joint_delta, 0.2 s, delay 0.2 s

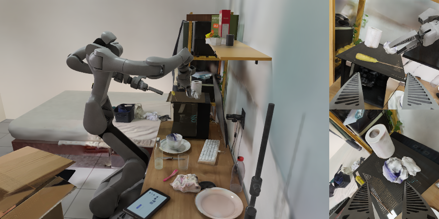R joints 12 -16 -78 -80 129 -60 -29, 472 232 353, 3 62 -79, 70 -57 -42, 95. L joints 158 -18 -7 -165 -19 13 -16, 300 261 327, 93 1 -37, 14 -93 33, 119. Camera 522 -1544 862, -10 93 -34, 99 11 0

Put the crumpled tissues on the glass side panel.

R528408521426566468469510
